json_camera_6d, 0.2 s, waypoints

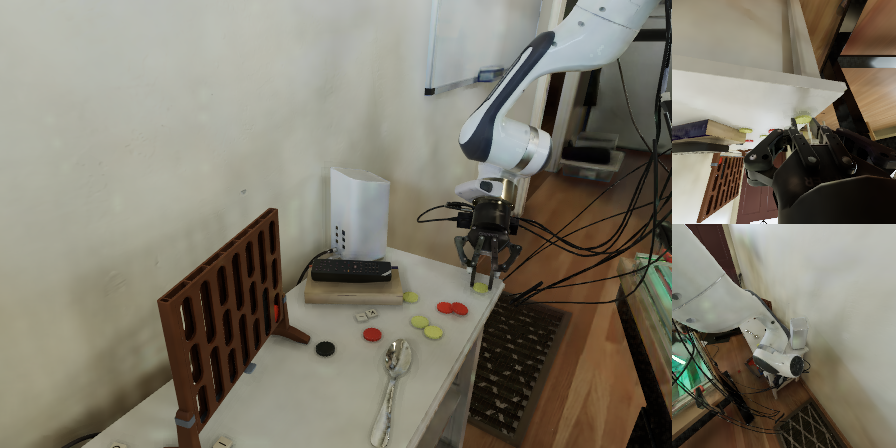R 297 119 898, -25 92 -30, 93 15 -33, 30. Camera 507, 0 -91 -42
{"arm": {"position": [0.297, 0.119, 0.898], "rotation": [0.257, 0.357, 0.898, 0.934, 0.148, -0.326], "gripper": 0.030}}

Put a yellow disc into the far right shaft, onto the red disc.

{"arm": {"position": [0.284, 0.075, 0.867], "rotation": [0.135, 0.242, 0.961, 0.962, 0.201, -0.186], "gripper": 0.000}}
